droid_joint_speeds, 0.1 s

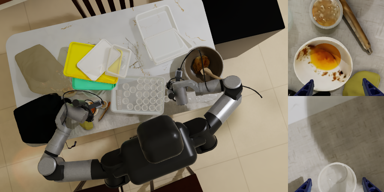R joints -51 -76 71 -137 -42 79 21, 286 -270 47, 33 -17 -93, -47 -88 0, 60. L joints -48 88 -47 -118 88 76 130, 312 305 125, 1 -9 -100, -100 -9 0, 59. Camera 185 -8 1410, 8 -3 -100, -36 -93 0

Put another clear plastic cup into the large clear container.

[0.02, 0.03, 0.02, 0.02, 0.03, 0.00, 0.03, 0.63, 0.00, 0.00, 0.00, 0.00, 0.00, 0.00, 0.00, 0.42]
